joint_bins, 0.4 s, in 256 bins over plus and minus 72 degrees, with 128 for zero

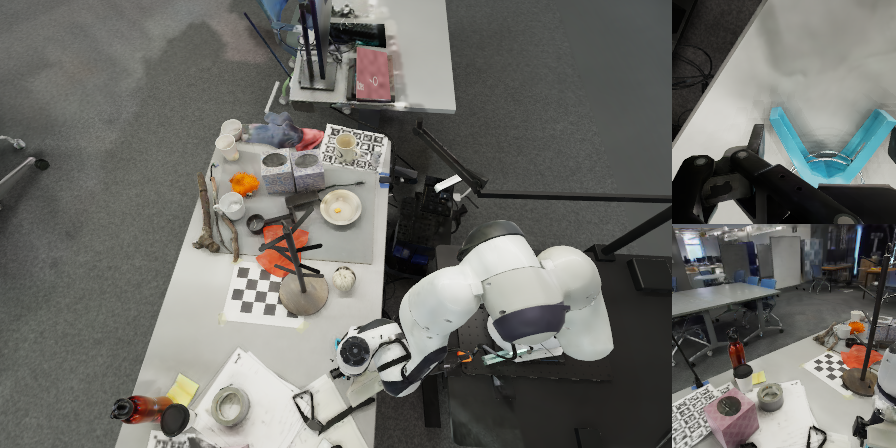R joints 5 33 7 -131 -14 163 83, 493 121 13, -2 -1 -100, 86 52 -2, 87. Camera 538 254 1244, 2 -46 -89, -100 -4 0

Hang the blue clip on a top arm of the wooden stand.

129 128 128 128 128 128 129 255
